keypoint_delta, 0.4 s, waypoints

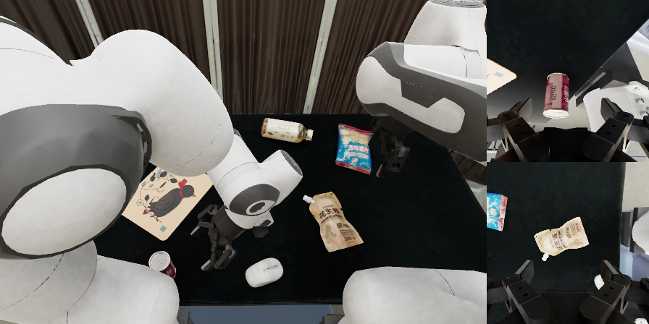R 295 512 432, -1 100 -3, -8 -3 -100, 85. L -110 712 305, -63 74 -25, 37 0 -93, 85. Camera 825, 0 77 64, 100 0 0

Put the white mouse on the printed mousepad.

L558485471595557538593556537
